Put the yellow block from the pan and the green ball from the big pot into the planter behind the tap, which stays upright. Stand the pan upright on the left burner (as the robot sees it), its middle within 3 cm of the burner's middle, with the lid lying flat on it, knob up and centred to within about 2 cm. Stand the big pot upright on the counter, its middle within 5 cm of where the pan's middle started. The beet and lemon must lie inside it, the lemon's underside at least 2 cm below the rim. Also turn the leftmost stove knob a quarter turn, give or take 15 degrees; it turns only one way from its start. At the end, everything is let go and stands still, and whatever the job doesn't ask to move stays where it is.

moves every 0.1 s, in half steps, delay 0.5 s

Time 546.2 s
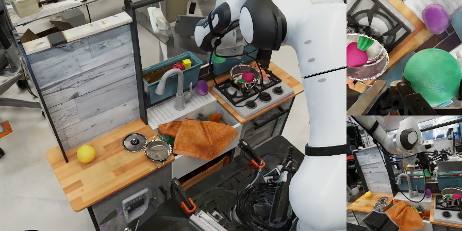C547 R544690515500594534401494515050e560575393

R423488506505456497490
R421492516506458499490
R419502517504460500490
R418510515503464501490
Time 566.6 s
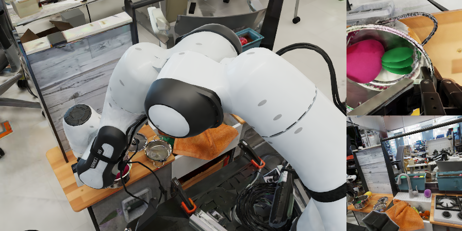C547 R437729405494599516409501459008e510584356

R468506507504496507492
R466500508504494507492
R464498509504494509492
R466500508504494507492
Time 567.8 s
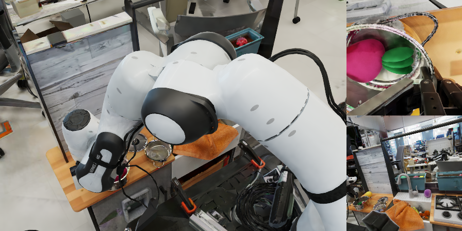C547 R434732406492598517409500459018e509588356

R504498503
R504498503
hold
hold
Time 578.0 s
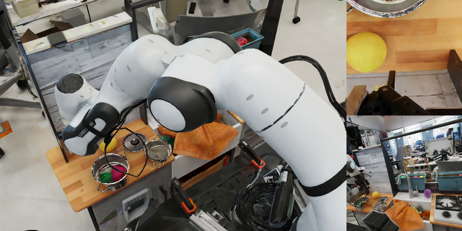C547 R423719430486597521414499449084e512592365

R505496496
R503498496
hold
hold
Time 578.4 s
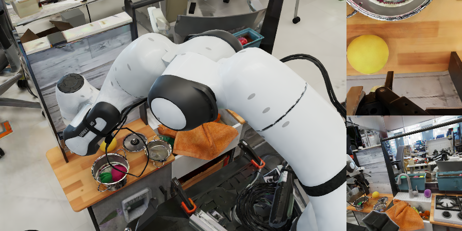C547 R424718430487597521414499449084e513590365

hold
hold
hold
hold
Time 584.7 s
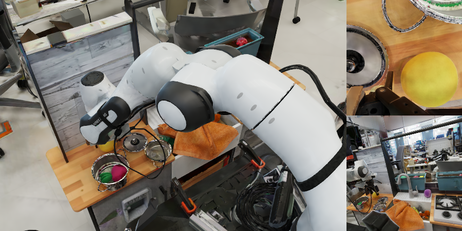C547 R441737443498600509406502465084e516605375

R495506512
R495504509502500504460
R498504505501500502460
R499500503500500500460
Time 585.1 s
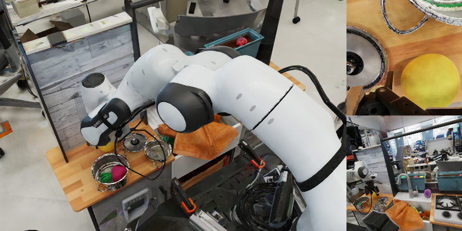C547 R441738443497599510406501465084e516606375

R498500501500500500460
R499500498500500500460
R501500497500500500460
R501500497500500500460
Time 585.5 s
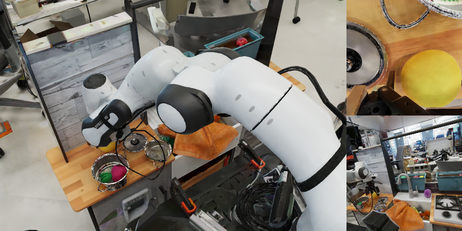C547 R441738445496599512406500465070e516607375

R501500497500500500460
hold
hold
hold
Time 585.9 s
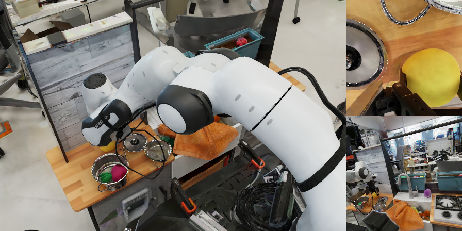C547 R440738445496599512406500465057e516607375

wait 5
R502484495
R505468493
R506434486
R508404480496500497490
R512388461494500496490
R516386441493500495490
R523402420489500492490
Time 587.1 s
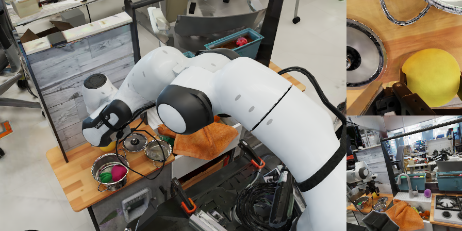C547 R440738445495599512406500465057e517606375

R528418406488502490490
R530438398487502491490
R531452396487504491490
R531464396487506491490
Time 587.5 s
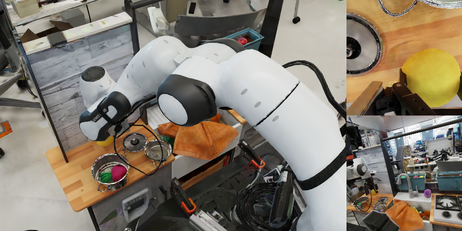C547 R438725443493599512407498464057e517596373

R530472397487506491490
R528486402488508490490
R525496410489508492490
R522496436492508493490
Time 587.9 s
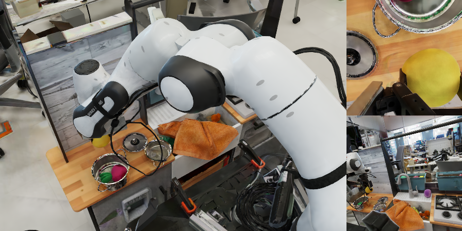C547 R439719432495600508407498462057e518586370

R520508459495508494490
R515516477496508495490
R514516487496508497490
R508520494499506498490
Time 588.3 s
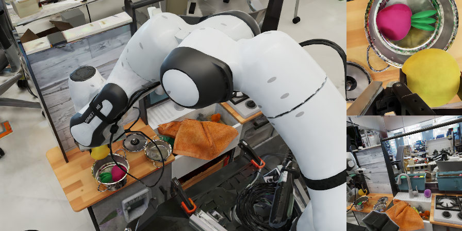C547 R440718418497600503407499462057e518580366

R503522496500506500490
R500522500500506500490
R498518501500506500490
R498516501500506500490
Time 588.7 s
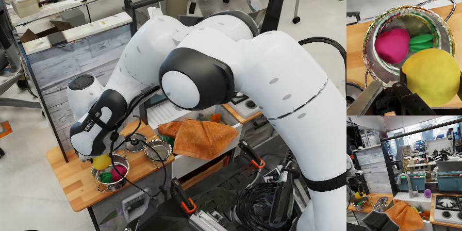C547 R442721412500600500407500463057e517580365

R496516502500506500490
R496516502501506502490
R496516502501506502490
R496510502500506500490
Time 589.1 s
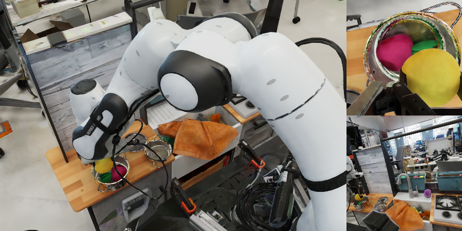C547 R444725411500600500407500463057e517581365

R497504504500506500490
R495500504500506500490
R494498505500506500490
R494498505500506500490
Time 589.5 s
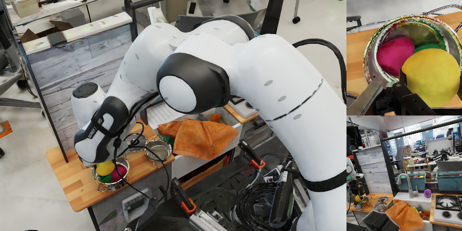C547 R444728411500600500407500463057e516583365

R494498505500506500490
R494498505500506500520
R495498504500504500520
R497500504500502500520
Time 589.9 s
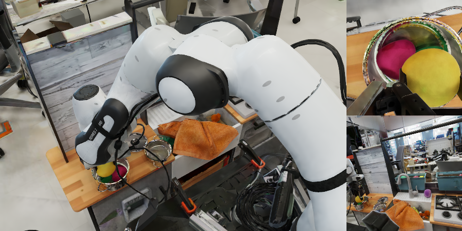C547 R444728411500600500407500463057e516583366

R501502502500502500513
hold
hold
hold
hold
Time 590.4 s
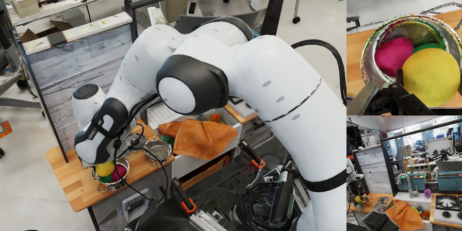C547 R443728411500600500406500465074e516583366

hold
hold
hold
hold
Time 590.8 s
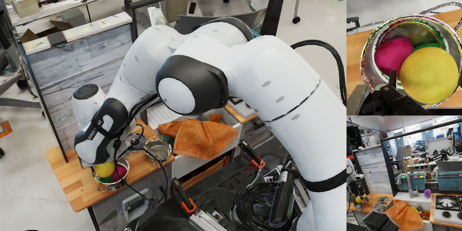C547 R444728411500600500406500466077e516583365

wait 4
R503482496
R506464495
R510436497
R515410499
R540412509496500497492
R564422518493498495492
R585450528490498494485
R596472533490496494491
R597490535489496496485
R594498532489494496492
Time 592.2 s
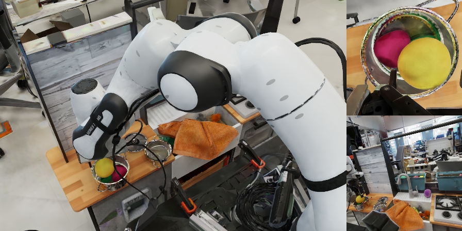C547 R442720413498600501406499466075e518579365

R587504529488494497485
R580504528488494499492
R557500512490494498494
R549502509491494500492
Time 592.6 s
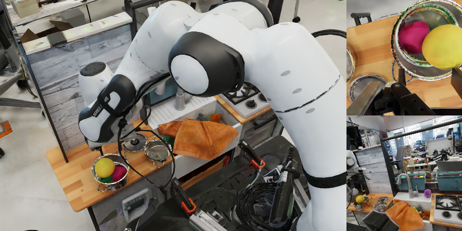C547 R453716421501600499405501468058e523574368

R542504504491492500491
R540506505491492500494
R534506501491494500500
R530508503493494499493
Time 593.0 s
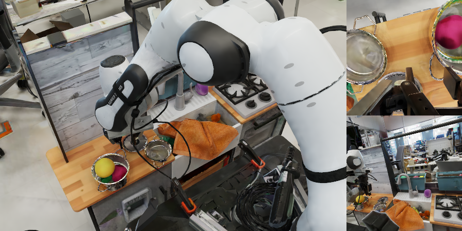C547 R465718428502600496405501468043e527574372

R525508501494494501493
R521508498494494501493
R520508499494494501500
R520506499494494501500
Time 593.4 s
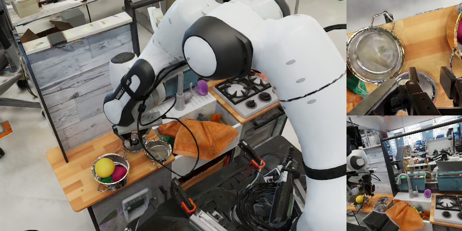C547 R471719431503600494405501468034e529574375

R518506500494494501500
R518506500494494501500
R513504498494494501500
R508502494494494501500
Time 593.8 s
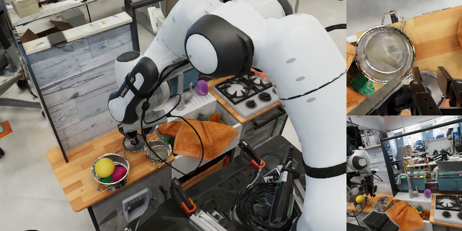C547 R474720433504600493405501468027e531575376

R503500492494494501500
R500500491495496503500
R500500491495496503500
R501500493495496503500
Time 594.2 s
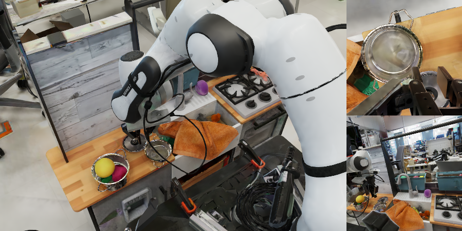C547 R476721434504600493405501467028e531575377

R502500495496496500500
hold
hold
hold
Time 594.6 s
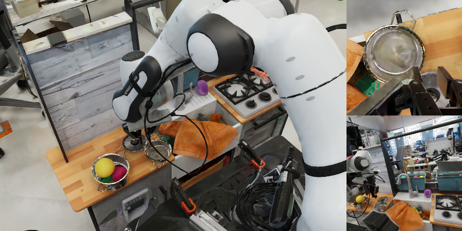C547 R477721434504600492406501467028e532575378

hold
hold
hold
hold
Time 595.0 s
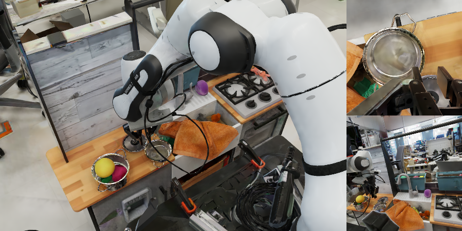C547 R477721433504599490406500465028e532575378

hold
R500522500
R497544499
R497564499
R495572503
R491568504
R488550508504500505500
R489538510504500505500
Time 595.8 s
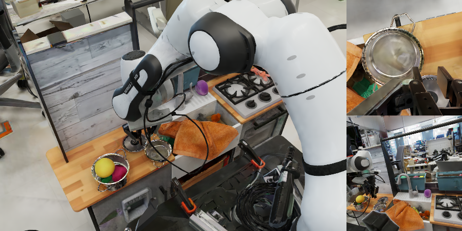C547 R477723433504599489406500465028e532577379

R491530509506500504500
R491526509506500504500
R493524508504500505500
R494524505
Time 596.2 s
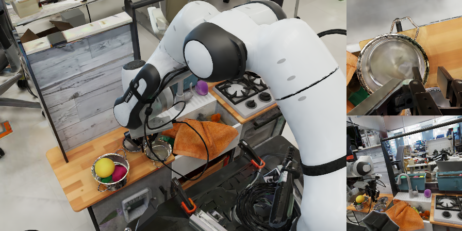C547 R478732432505599488406501466028e530582381

R495524504
R497524504
R497522504
R495516504
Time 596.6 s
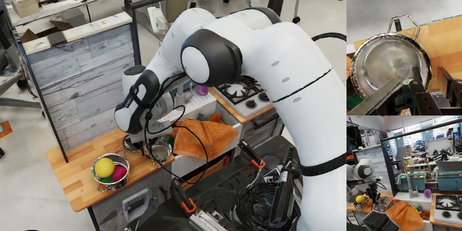C547 R477736432505599488406501466028e529586382

R494510505
R495506507
R495504507
R495502504
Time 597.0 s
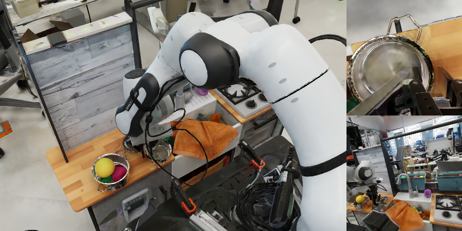C547 R478739432505599488406501466028e529587382

hold
R500502500502500499472
R501500497500500500472
R501500497500500500475
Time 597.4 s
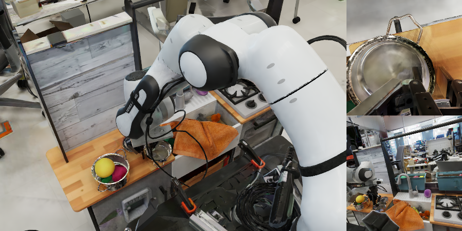C547 R477740432504599489406500466028e529588383

R501500497500500500486
R501500497500500500491
R501500497500500500491
R501500497500500500491
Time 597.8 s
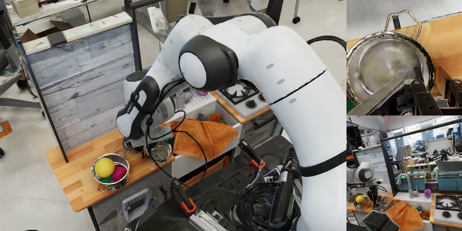C547 R477740432503599490406500466014e529589383

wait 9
R505482496
R507464492
R507428492
R505396497
R513376505499496498491
R526370507498492496491
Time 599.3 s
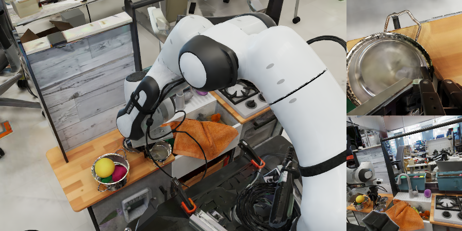C547 R477740432503599490406499466009e529588382

R554396518498482496491
R577424529497476495491
R595452540497470495491
R603472547497468495491
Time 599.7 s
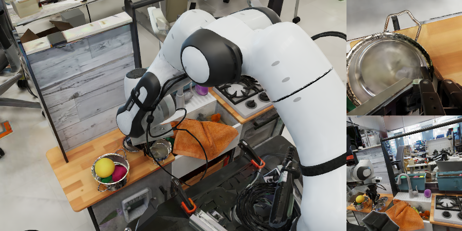C547 R477730433502600491406499465009e531581381

R603478552497466495491
R597480553497464495491
R590478552500464496491
R585476552500464496491
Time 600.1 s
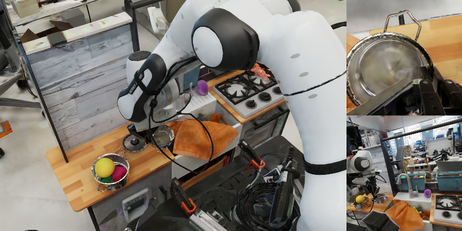C547 R485720437502600492411498454009e536573380

R584476553498464496491
R583476555498464496491
R584478557498464496491
R584478562498464496491
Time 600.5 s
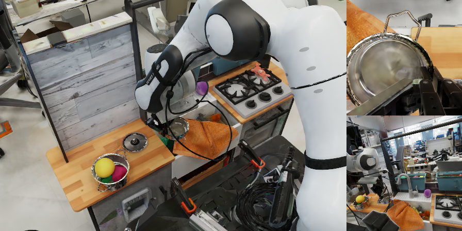C547 R497721444504600492419499442009e542572383

R582478562498464496491
R582478567500464496491
R581480570500464496491
R579482570500464496491
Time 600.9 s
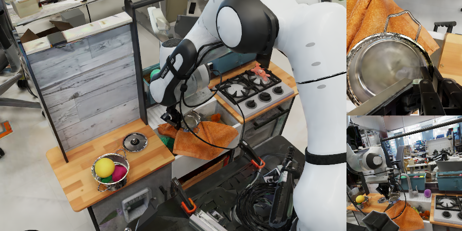C547 R509720451506600493430499428009e548571386

R578486573498464496491
R577488576497464495491
R576494578497466495491
R575498581498466496491
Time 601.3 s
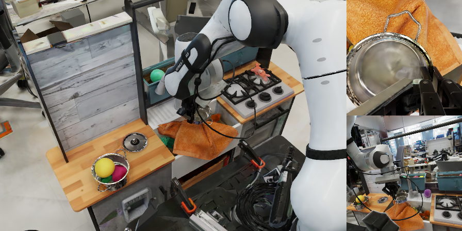C547 R521720459507600495444499417009e554572389

R575500581498466496491
R576502583498466496491
R577502585497466495491
R575502586499464494491
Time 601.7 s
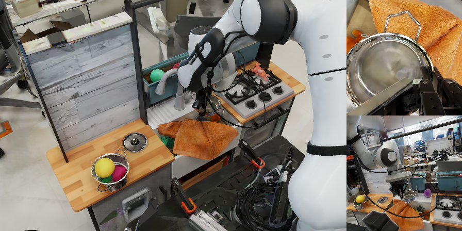C547 R533718467508600496460500409009e560572391

R575502586500464496491
R576502587498466496491
R576502587498466496491
R577502589498466496491
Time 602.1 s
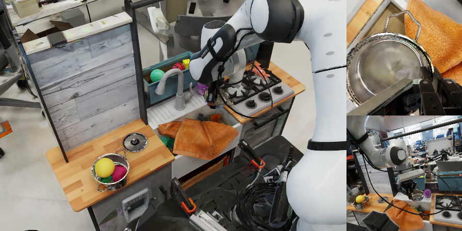C547 R543718476508600498476500403009e566576395

R576504592500466496491
R576506592500468496491
R576506592499468494491
R576506592497468495491
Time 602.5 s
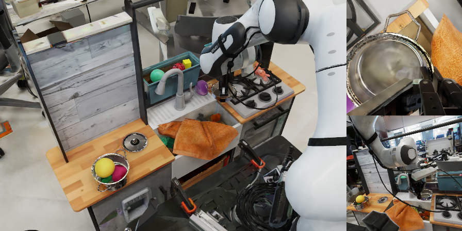C547 R553719486508600500494500400009e572580398

R576508592497468495491
R574508593498468496491
R558506574500478496491
R551520564500482496491
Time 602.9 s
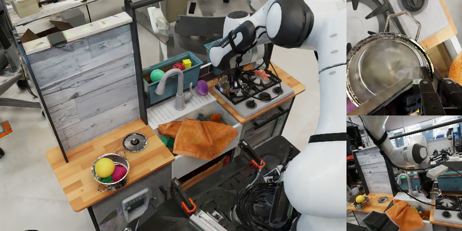C547 R563719496508600502511501401009e577587401

R546528553500484496491
R541530547500486496491
R534532537500490496491
R529530528499496494491
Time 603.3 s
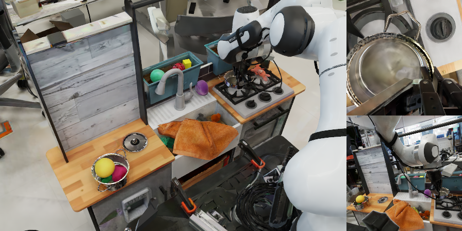C547 R573721507508600503528501404009e581597403

R524526522
R520520519
R519516515
R519512511
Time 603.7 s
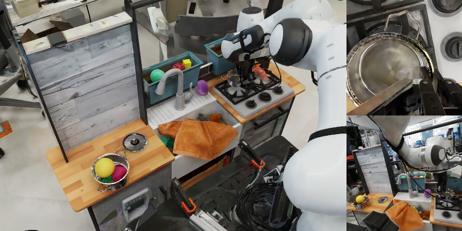C547 R576725511507600504534501406009e582603404

R517512507
R517510507
R518506509
R517500512
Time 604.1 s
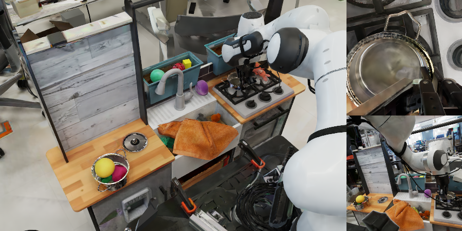C547 R577730512507600504535501406009e583609405

R516500510
R516500510
R516500510
R515500508
